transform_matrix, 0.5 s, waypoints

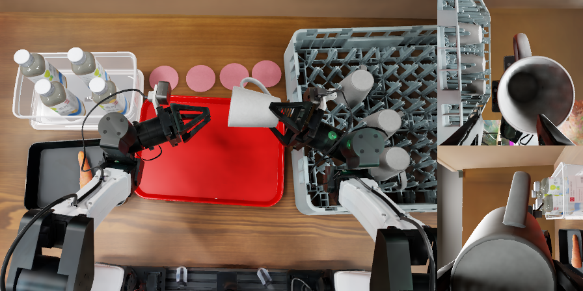R 366 -89 250, 41 91 7, -2 8 -100, 66. L 369 54 227, 34 -94 0, 1 0 100, 41. Camera 145 5 880, 23 2 -97, 2 -100 -2
right matrix: 0.913 -0.022 0.408 0.366 -0.405 0.084 0.911 -0.089 -0.054 -0.996 0.068 0.250; gripper: 0.066
left matrix: 0.939 0.014 0.345 0.369 0.345 0.002 -0.939 0.054 -0.014 1.000 -0.003 0.227; gripper: 0.041

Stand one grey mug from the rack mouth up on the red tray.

right matrix: 0.913 -0.022 0.408 0.366 -0.405 0.084 0.910 -0.089 -0.054 -0.996 0.068 0.249; gripper: 0.025
left matrix: 0.931 0.028 0.363 0.387 0.363 0.001 -0.932 0.038 -0.026 1.000 -0.009 0.220; gripper: 0.040
